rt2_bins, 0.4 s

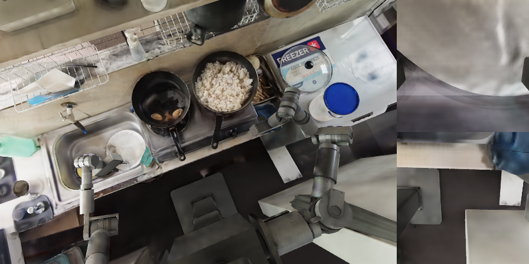R 372 -412 324, 1 0 -100, 2 -100 0, 80. L 503 383 31, -14 -29 -95, 28 -93 25, 70. Camera 276 -40 1353, 19 -7 -98, -36 -93 0

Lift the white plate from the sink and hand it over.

0 128 128 128 128 128 128 0 144 125 124 129 115 154 30
